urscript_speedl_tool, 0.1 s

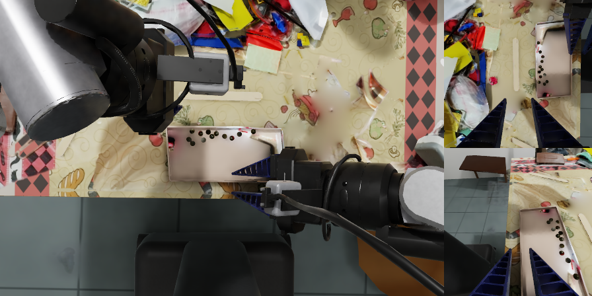R 44 680 -70, -85 53 1, 1 1 100, 29. L -43 604 66, 37 93 -1, -2 0 -100, 40. Camera 715, 3 100 -2, 100 -3 0

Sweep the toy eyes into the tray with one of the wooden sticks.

speedl(in_tool([-0.010, 0.017, -0.202, -0.01, 0.01, -0.02]), a=5) # right
rq_move(161) # right
speedl(in_tool([0.000, 0.000, 0.000, 0.00, 0.00, 0.00]), a=5) # left
rq_move(155) # left
